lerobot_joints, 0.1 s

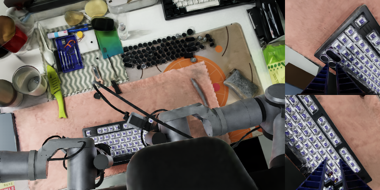R joints -48 -35 75 -126 -36 87 -51, 201 -26 38, 13 21 -97, 83 -55 0, 33. L joints -48 61 -86 -140 42 78 -53, 131 161 38, 0 -1 -100, 72 -70 0, 17. Camera 147 22 1113, 16 -3 -99, -18 -98 0
{"right_j1.pos": -48.0, "right_j2.pos": -34.7, "right_j3.pos": 75.2, "right_j4.pos": -125.7, "right_j5.pos": -35.8, "right_j6.pos": 86.7, "right_j7.pos": -50.6, "right_grip.pos": 32, "left_j1.pos": -48.3, "left_j2.pos": 61.3, "left_j3.pos": -85.7, "left_j4.pos": -140.4, "left_j5.pos": 41.9, "left_j6.pos": 77.5, "left_j7.pos": -53.1, "left_grip.pos": 17}

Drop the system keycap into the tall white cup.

{"right_j1.pos": -47.8, "right_j2.pos": -34.5, "right_j3.pos": 75.4, "right_j4.pos": -125.4, "right_j5.pos": -35.5, "right_j6.pos": 86.4, "right_j7.pos": -50.5, "right_grip.pos": 32, "left_j1.pos": -48.3, "left_j2.pos": 61.3, "left_j3.pos": -85.7, "left_j4.pos": -140.4, "left_j5.pos": 42.0, "left_j6.pos": 77.6, "left_j7.pos": -53.1, "left_grip.pos": 0}
